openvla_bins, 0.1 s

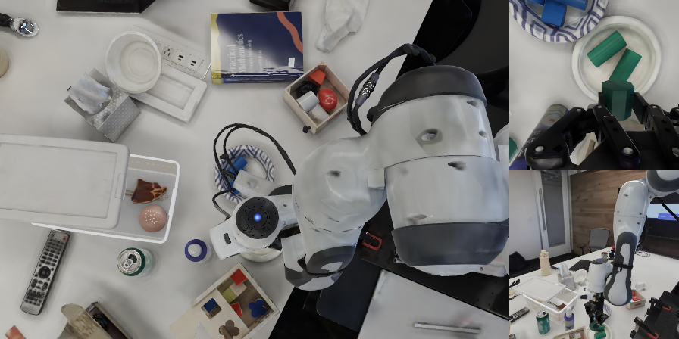R -3 154 1151, -2 21 98, 92 39 -6, 37. Camera 1264, 0 -20 -98

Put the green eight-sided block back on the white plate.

126 128 129 128 131 142 2
